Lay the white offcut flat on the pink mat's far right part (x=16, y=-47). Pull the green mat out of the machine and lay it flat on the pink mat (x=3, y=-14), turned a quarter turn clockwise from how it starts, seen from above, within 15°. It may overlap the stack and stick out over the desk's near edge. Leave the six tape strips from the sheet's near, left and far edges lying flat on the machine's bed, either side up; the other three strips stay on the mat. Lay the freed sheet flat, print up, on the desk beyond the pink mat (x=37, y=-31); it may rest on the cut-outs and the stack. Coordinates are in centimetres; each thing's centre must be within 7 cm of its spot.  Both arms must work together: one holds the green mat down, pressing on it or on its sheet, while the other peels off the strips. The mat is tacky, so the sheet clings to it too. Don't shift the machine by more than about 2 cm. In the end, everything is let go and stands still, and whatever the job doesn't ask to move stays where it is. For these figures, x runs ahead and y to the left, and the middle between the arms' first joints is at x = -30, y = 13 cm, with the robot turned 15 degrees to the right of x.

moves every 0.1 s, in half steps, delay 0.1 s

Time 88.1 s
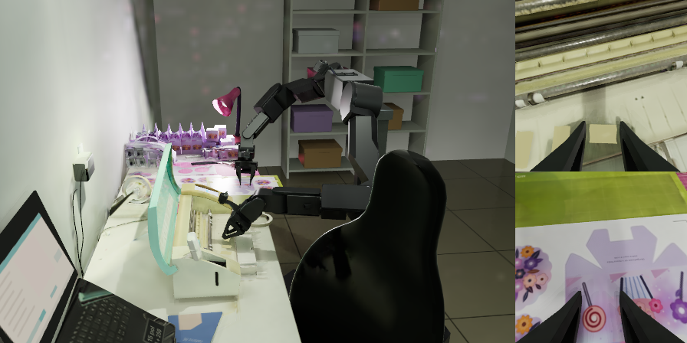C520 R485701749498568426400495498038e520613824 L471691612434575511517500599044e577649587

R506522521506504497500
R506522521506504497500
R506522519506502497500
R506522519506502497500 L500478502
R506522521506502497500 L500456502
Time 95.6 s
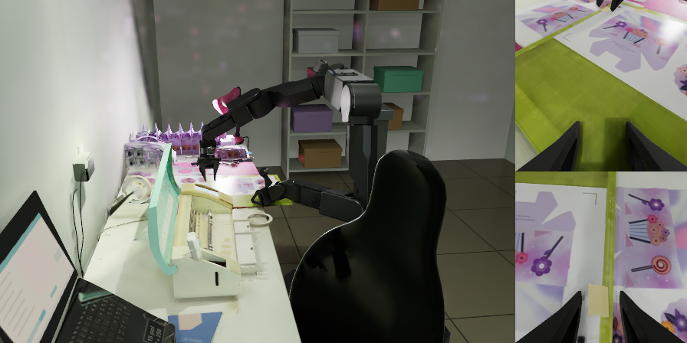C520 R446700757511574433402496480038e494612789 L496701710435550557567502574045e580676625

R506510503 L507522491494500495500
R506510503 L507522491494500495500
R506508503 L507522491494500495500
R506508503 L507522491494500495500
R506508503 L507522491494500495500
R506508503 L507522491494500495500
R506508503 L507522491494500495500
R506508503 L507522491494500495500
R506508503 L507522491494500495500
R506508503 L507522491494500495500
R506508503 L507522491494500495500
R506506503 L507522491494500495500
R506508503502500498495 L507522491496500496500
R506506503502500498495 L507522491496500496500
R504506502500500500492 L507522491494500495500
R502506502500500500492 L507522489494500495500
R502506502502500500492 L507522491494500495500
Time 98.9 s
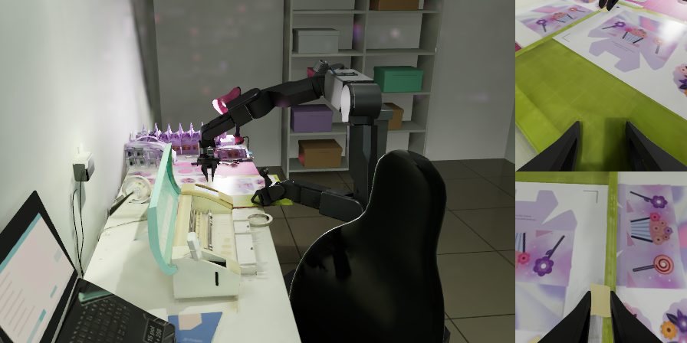C520 R446700757512576436402498479019e494611789 L496701710435550557567502574045e580676625

R492458499 L505522488494500495500
R492466495494500503500 L505522488494498495500
R489466491494500503500 L505522488494498495500
R489472491494500503500 L507522489494500495500
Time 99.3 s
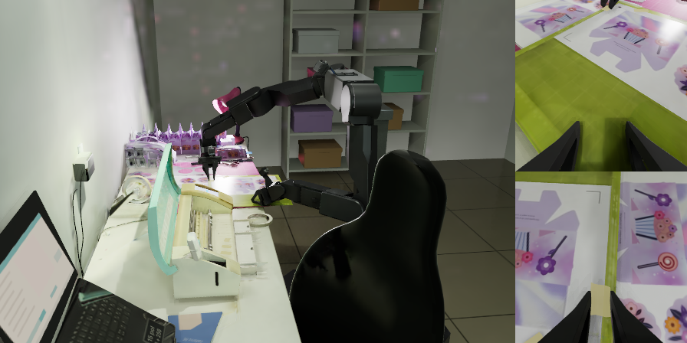C520 R448699758513576437402499479019e495610791 L496701711435550558567502574045e580676625

R489472489494502503500 L507522489494500495500
R489474491494502503500 L505522488494500495500
R489472491492500503500 L505522488494500495500
R491480493 L505522488494498495500
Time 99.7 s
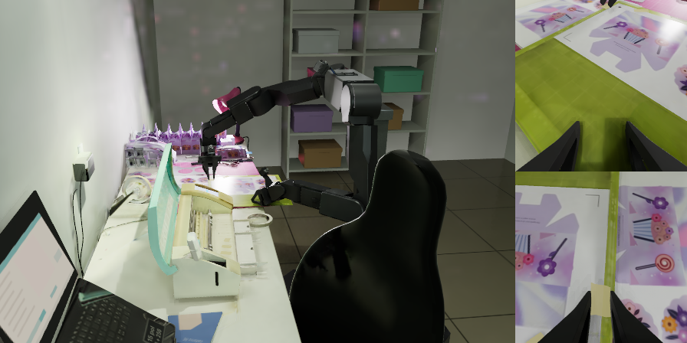C520 R447697758512575435402498480019e495610792 L496701711435550558567502574045e580676625

R494490497 L505522486494498495500
R498496498 L507522489494500495500
L507522489494500495500
L505522488494500495500
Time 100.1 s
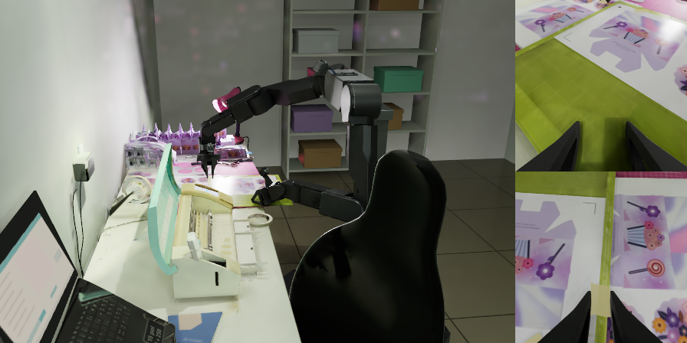C520 R446696757512575434402497479019e495608793 L496701711435550558567502574045e580676625

L505522488494498495500
L505522486494498495500
L507522489494500495500
R500472500 L507522489494500495500
R500446498 L505522488494500495500
R507440469498506502500 L505522488494498495500
R518456439498508502500 L505522488494498495500
R534466425492504499500 L507522489494500495500
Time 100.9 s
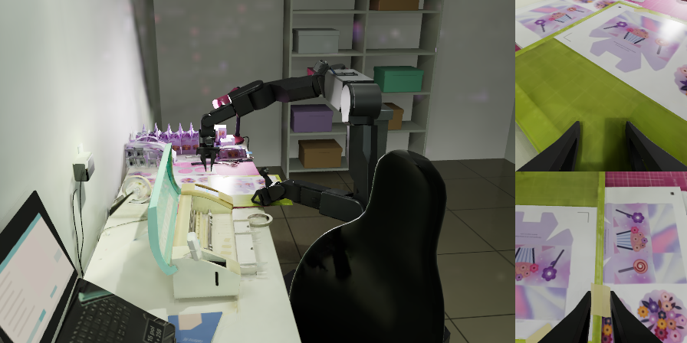C520 R445685754505576436401495486019e498604800 L496701711435550558567502574045e580676625

R542484424494504495500 L507522489494500495500
R543494430496506496500 L505522488494500495500
R541494428498508498500 L505522488494500495500
R533498453 L505522488494498495500
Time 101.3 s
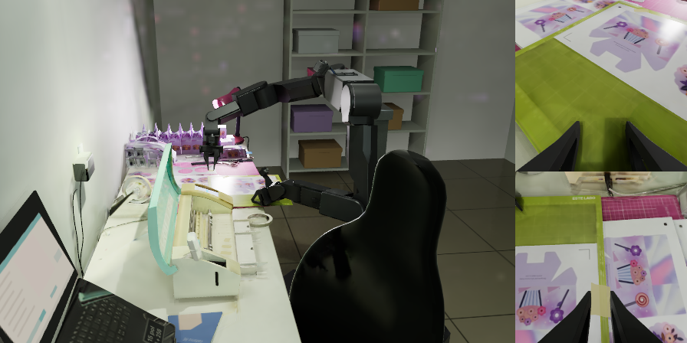C520 R450681740500575434400496495019e502606806 L496701711435550558567502574045e580676625

R535496451496500498500e511522509 L505522486494498495500
R530496445500508498500e513526509 L505522488494500495500
R544488422494508495500 L505522488494500495500
R538496445 L505522488494498495500
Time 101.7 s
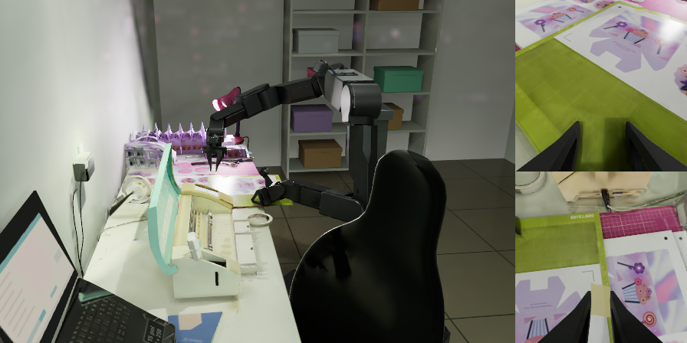C520 R454679730496575434400496502019e504609808 L496701711435550558567502574045e580676625

R535494449496500498500 L505522486494498495500
R530496443500510498500 L507522489494500495500
R546490422496508496500 L507522489494500495500
R542494442 L505522488494500495500
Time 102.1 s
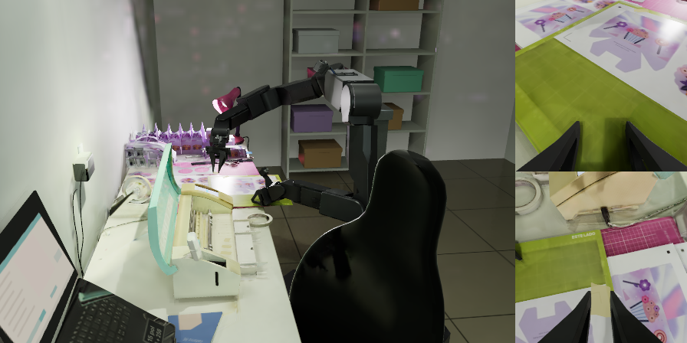C520 R457677721491575435401496510019e504611808 L496701711435550558567502574045e580676625

R538494443496500498500 L505522488494498495500
R531492435498508498500 L505522488494498495500
R549488414496504496500 L507522489494500495500
R545494434496498496500 L507522489494500495500
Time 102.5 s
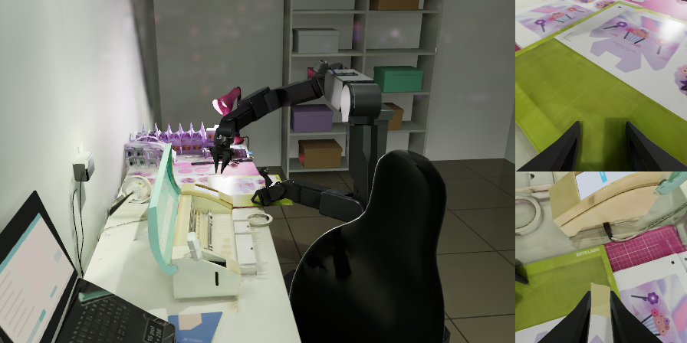C520 R460675712486575436401496516019e504614806 L496701711435550558567502574045e580676625

R541492436496500496500e496534478 L505522488494500495500
R531494435498508496500e497540472 L505522488494498495500
R542490416494506495500 L505522488494498495500
R541492434494498497500 L507522489494500495500
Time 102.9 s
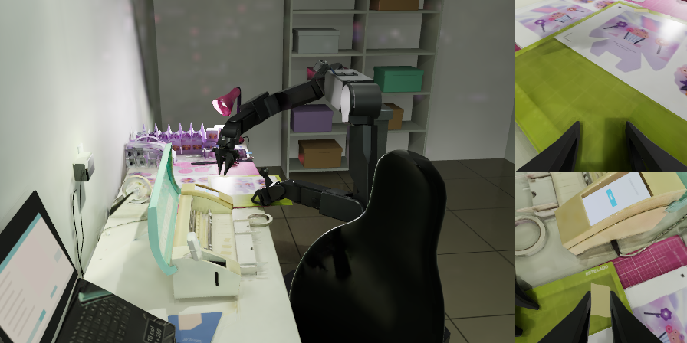C520 R464673701483576437403497523019e503618802 L496701711435550558567502574045e580676625

R534494437494498497500 L507522489494500495500
R522502438498506496500 L505522488494500495500
R532502417498504496500 L505522488494500495500
R535500433 L505522486494498495500
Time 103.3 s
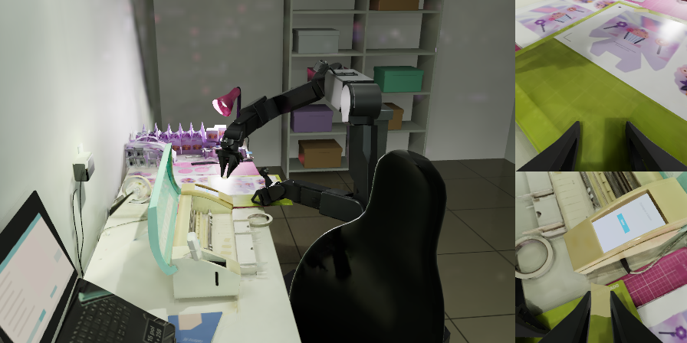C520 R467671692481575437404498526019e500621796 L496701711435550558567502574045e580676625

R526502440 L505522486494498495500
R514510439500502500500 L505522488494500495500
R518512419500504498500e491540429 L507522489494500495500
R522514440e497536447 L505522488494498495500
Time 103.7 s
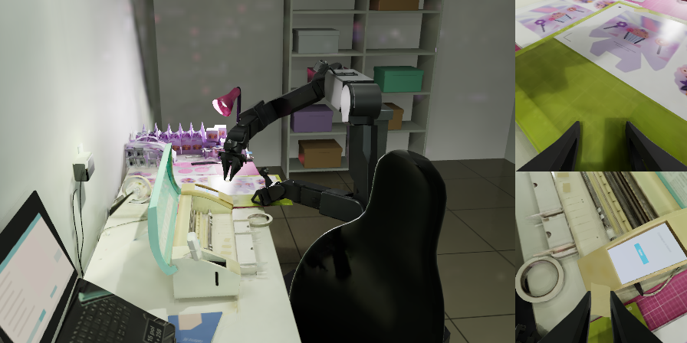C520 R471670677480574436404497526019e498625785 L496701711435550558567502574045e580676625

R511518449 L505522488494498495500
R497518447502506500500 L507522489494500495500
R503516424502506500500 L507522489494500495500
R518510441 L505522488494500495500
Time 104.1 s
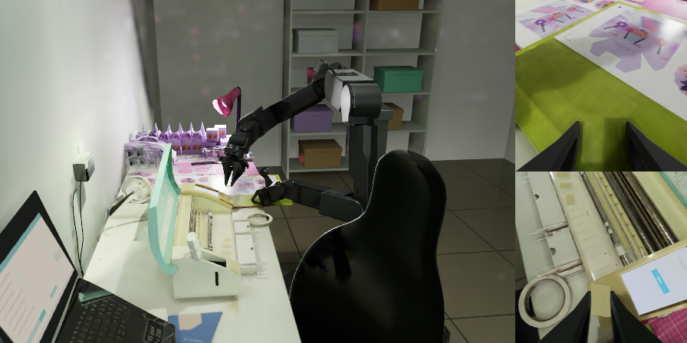C520 R472670666479573435404498529019e496629775 L496701711435550558567502574045e580676625

R513518449502500498500 L505522488494500495500
R503524448504506498500 L505522488494498495500
R509524425502506496500e506526420 L505522486494498495500
R522516442e508524442 L507522489494500495500
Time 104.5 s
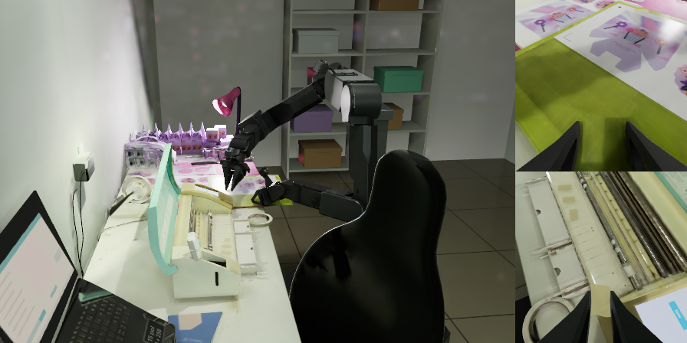C520 R474670654477573436405497531019e495631764 L496701711435550558567502574045e580676625

R511524449 L505522488494500495500
R495526447504506498500 L505522488494500495500
R499526428504508498500 L505522488494498495500
R510534421 L505522486494498495500
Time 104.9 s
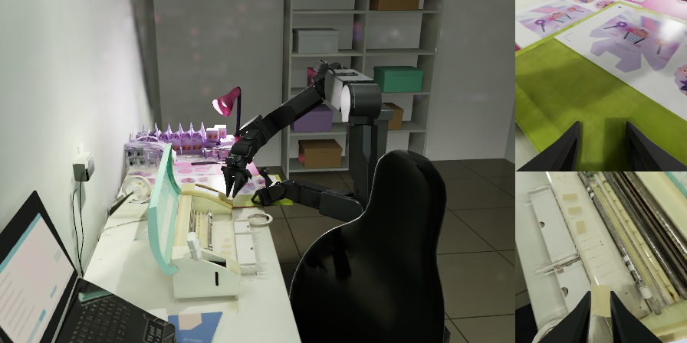C520 R475672643477574436406500533019e496634752 L496701711435550558567502574045e580676625

R501554434 L507522489494500495500
R487570450506504499500 L505522488494500495500
R491556473506504499500 L505522488494498495500
R496550476 L505522488494498495500
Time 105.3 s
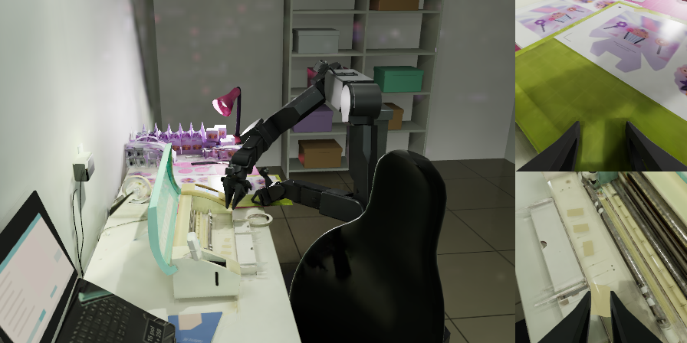C520 R474679632477573436406500534019e498634739 L496701711435550558567502574045e580676625

R497546474 L507522489494500495500
R499550472 L507522489494500495500
R502544476 L505522488494500495500
R500538484 L505522488494498495500
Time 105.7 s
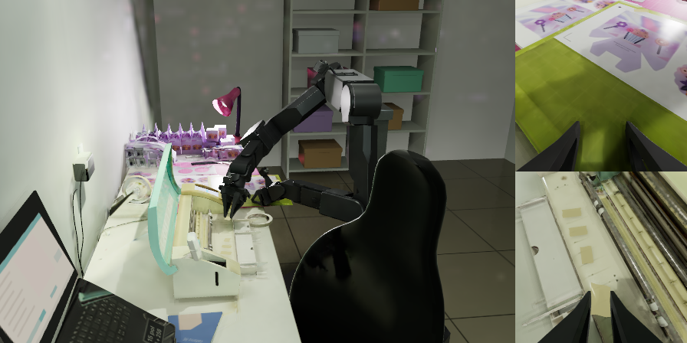C520 R472684627477573436406500533019e499634733 L496701711435550558567502574045e580676625

R501536492 L505522488494498495500
R504536496 L507522489494500495500
R508534497 L505522488494500495500
R508532497 L505522488494500495500
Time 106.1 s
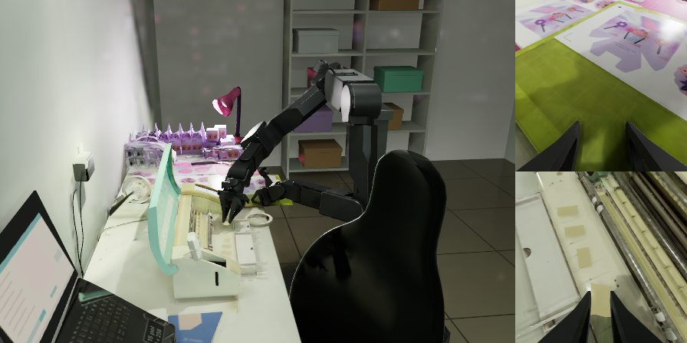C520 R471688626476573436406499534019e500634730 L496701711435550558567502574045e580676625

R509530495 L505522488494498495500
R508530497 L505522488494498495500
R508524497 L507522489494500495500
R508518499 L507522489494500495500
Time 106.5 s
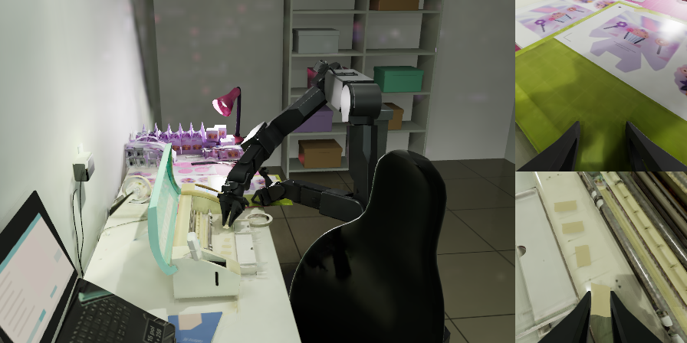C520 R471690626476573436406499534019e501635729 L496701711435550558567502574045e580676625

R510514497 L505522488494500495500
R511514495 L505522488494498495500
R510514497 L505522488494498495500
R510514497 L507522489494500495500
R508512497 L507522489494500495500
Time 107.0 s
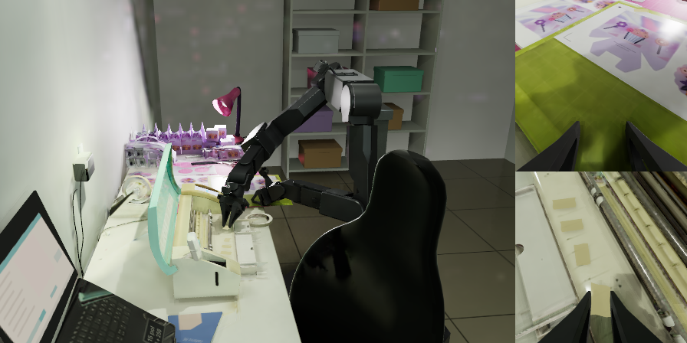C520 R472691626477574437406499534019e501635729 L496701711435550558567502574045e580676625

R502506498 L505522488494500495500
L505522488494498495500
L505522488494498495500
L507522489494500495500
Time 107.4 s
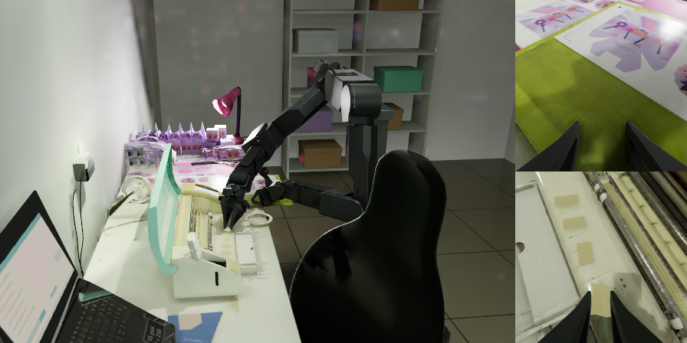C520 R472692625477574437406499534019e502636729 L496701711435550558567502574045e580676625

L507522489494500495500
L505522488494500495500
R500500500500500500515 L505522488494498495500
R500500500500500500515 L505522488494498495500
R500500500500500500510 L507522489494500495500
L507522489494500495500
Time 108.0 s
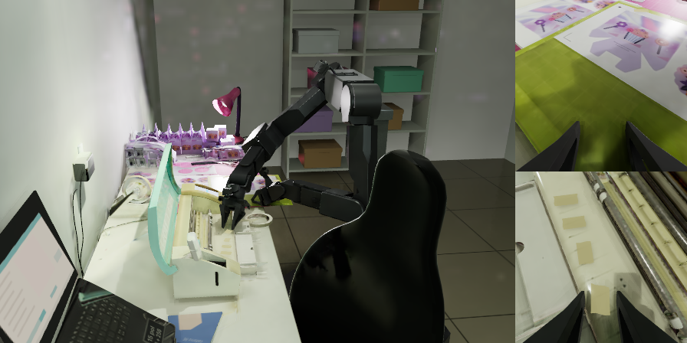C520 R472692625477574437406499534032e502636729 L496701711435550558567502574045e580676625

L505522488494500495500
L505522488494498495500
L505522488494498495500
R500476500 L507522489494500495500
R500454500 L507522489494500495500
R510424523 L505522488494500495500
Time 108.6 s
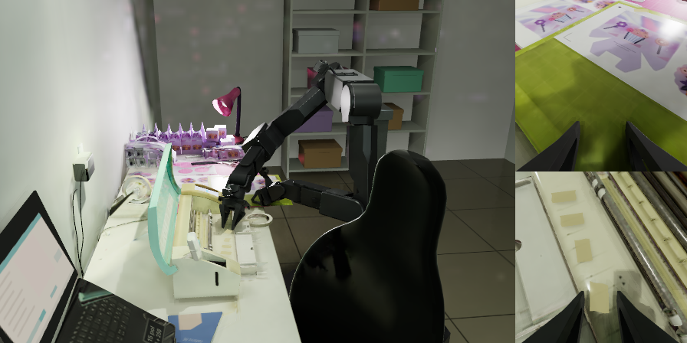C520 R473692626477576439406499535032e501636730 L496701711435550558567502574045e580676625

R515404550494498501500 L505522488494500495500
R509416567492498501500 L505522488494498495500
R512436563494498499500 L505522488494498495500
R520446558494498499500 L505522488494500495500
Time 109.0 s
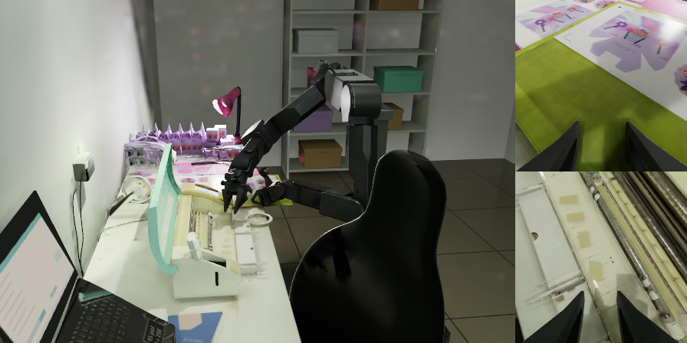C520 R475680638476576440407499535032e498635743 L496701711435550558567502574045e580676625

R514456538494498501500 L505522488494500495500
R506468545 L505522488494498495500
R498478560498502500500 L505522488494498495500
R494478578496504498500 L507522489494500495500
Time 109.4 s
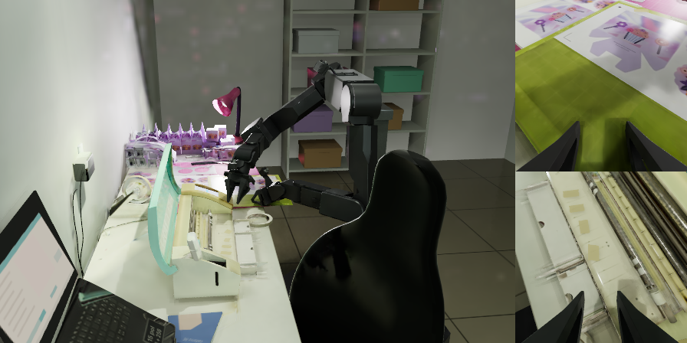C520 R476675647476575439406498535032e497635754 L496701711435550558567502574045e580676625

R495484556 L507522489494500495500
R497482550496502500500e509510553 L505522488494500495500
R504484557498502498500e514512558 L505522488494500495500
R501484572498504500500 L505522488494498495500
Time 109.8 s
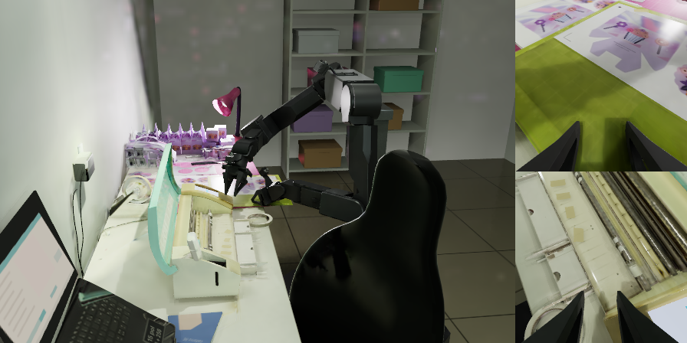C520 R474674659475575439407499538032e498636765 L496701711435550558567502574045e580676625

R492488560 L505522486494498495500
R495484554496502500500 L505522488494500495500
R500482558496502500500 L505522488494500495500
R499486576498504498500 L505522488494498495500
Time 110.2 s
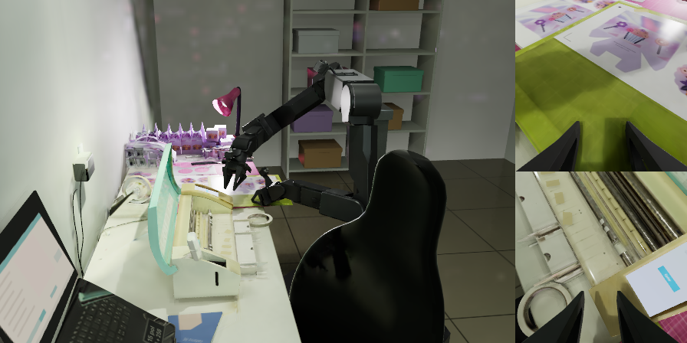C520 R472673671472576441408498540032e500636776 L496701711435550558567502574045e580676625

R496490558 L505522488494498495500
R499488550498504500500 L507522489494500495500
R504486557496504500500e525504555 L507522489494500495500
R503488575e533502570 L505522488494500495500
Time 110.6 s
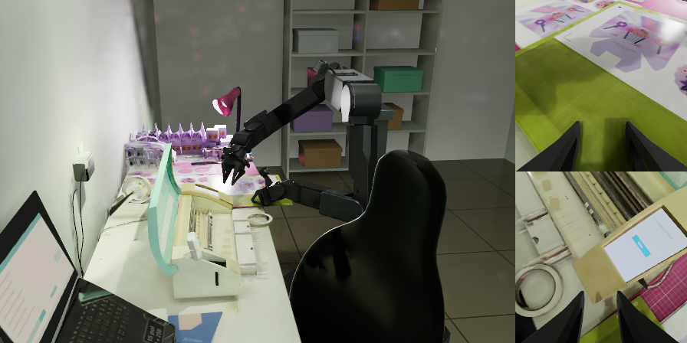C520 R471672682471576442410498543032e503635786 L496701711435550558567502574045e580676625

R496494560498506498500 L505522488494500495500
R495494554500506500500 L505522488494498495500
R501492554498504500500 L505522486494498495500
R501498574 L505522488494500495500
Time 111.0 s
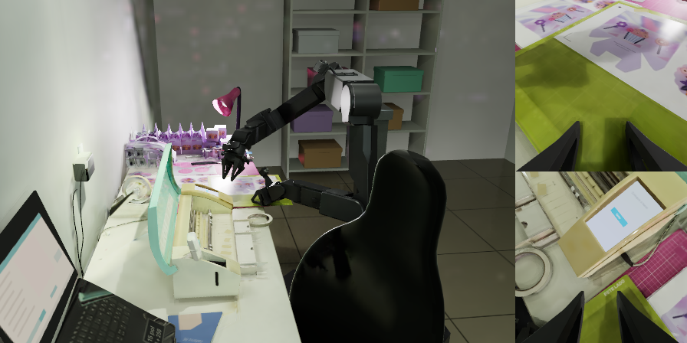C520 R469673694469576443411498546032e508634796 L496701711435550558567502574045e580676625

R496500562500506498500 L507522489494500495500
R497500554498506498500 L505522488494498495500
R503500553496504500500 L505522488494498495500
R499508574500508500500 L507522489494500495500
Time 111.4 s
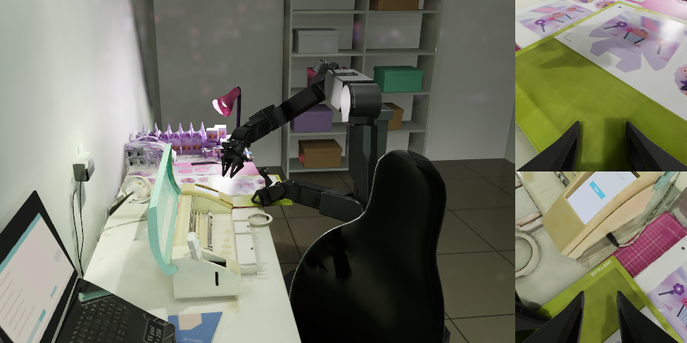C520 R468675706467576445413498549032e512632805 L496701711435550558567502574045e580676625

R496506560500508498500 L507522489494500495500
R499500550498506498500 L505522488494500495500
R498500556498504500500 L505522488494500495500
R496510578500508498500e543490549 L505522488494498495500
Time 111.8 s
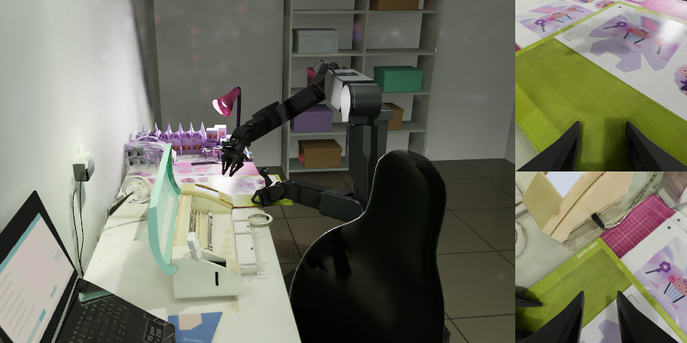C520 R467678718465577447415498553032e518630813 L496701711435550558567502574045e580676625

R494506562500508498500e535496536 L505522486494498495500
R493506552500508498500 L505522488494500495500
R490506561500508500500 L505522488494500495500
R488512583502510500500 L505522488494498495500
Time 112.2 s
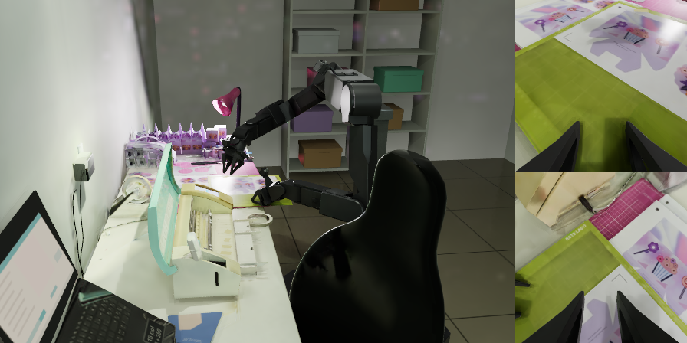C520 R467679727464577447416498555032e523629818 L496701711435550558567502574045e580676625

R489514571502510498500 L505522488494498495500
R490510561500510498500 L507522489494500495500
R490508565500508498500 L507522489494500495500
R490514581502510498500 L505522488494500495500
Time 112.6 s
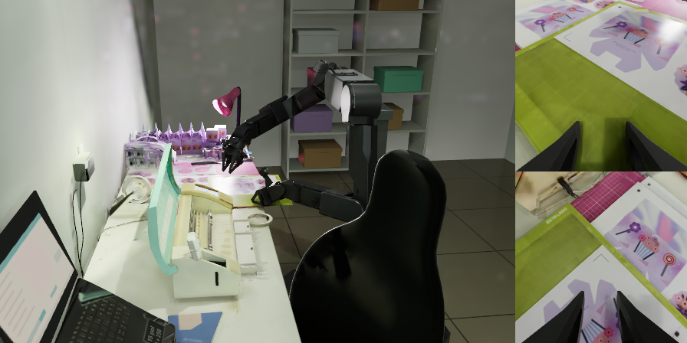C520 R465683739462577449418498558032e528625825 L496701711435550558567502574045e580676625

R485510571502512498500 L505522488494500495500
R490510563502510498500 L505522486494498495500
R490508565500508500500 L503522486494498495500
R488514583502512498500 L505522488494500495500
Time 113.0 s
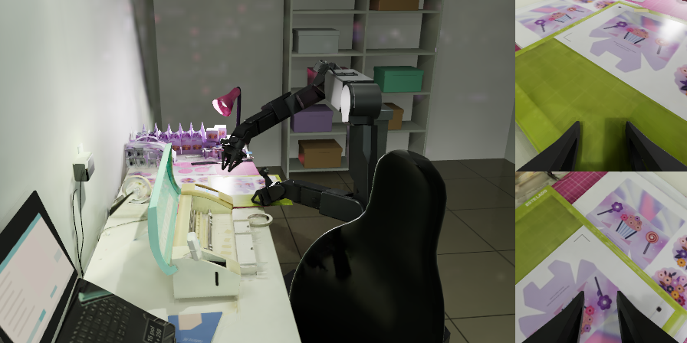C520 R464685751460578451421498561033e532622829 L496701711435550558567502574045e580676625

R487510573502512498500e526490519 L505522488494500495500
R488508561502510498500e525494514 L505522488494498495500
R490508557500508500500 L505522486494498495500
R490510559500508500500 L505522488494500495500
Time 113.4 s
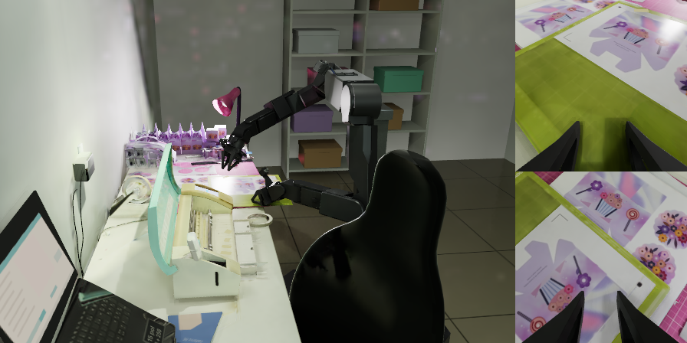C520 R462688762459579454424498565033e536620832 L496701711435550558567502574045e580676625

R490508563502510500500 L505522488494500495500
R491504547502508500500 L505522488494498495500
R495508526 L505522488494498495500
R494512516 L507522489494500495500
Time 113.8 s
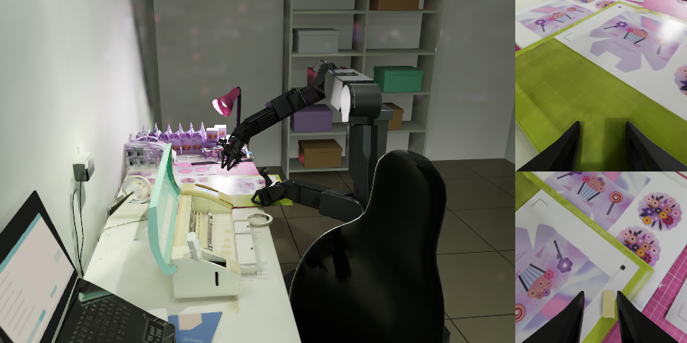C520 R461691770457579456426497568033e538619833 L496701711435550558567502574045e580676625

R497516512 L505522488494500495500
R497516512 L505522488494500495500
R500514504 L505522488494498495500
R500516500 L505522488494498495500
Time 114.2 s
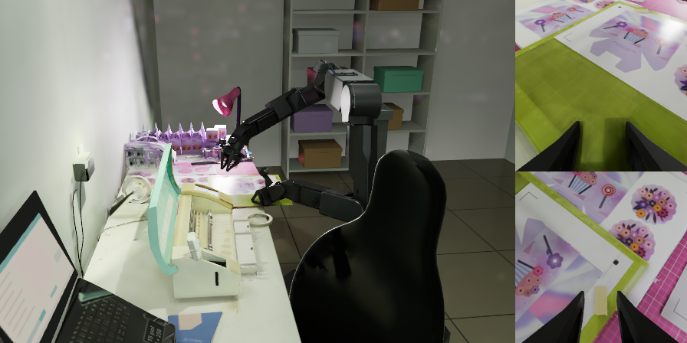C520 R460693772456579457427497569033e538619833 L496701711435550558567502574045e580676625

R502518502 L507522489494500495500
R502512502 L505522488494500495500
R502506502 L505522488494500495500
L505522488494498495500
